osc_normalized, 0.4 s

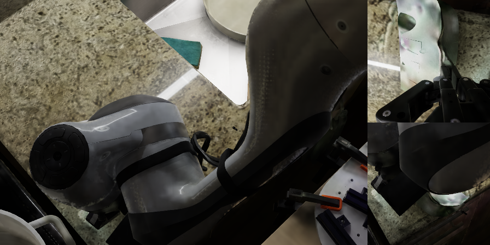R 455 -339 71, -19 -4 -98, 97 16 -20, 9. Camera 546 -98 877, -29 -32 -90, -74 68 0

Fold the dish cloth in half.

[0.029, 0.006, 0.144, 0.017, -0.108, -0.003, 0.29]
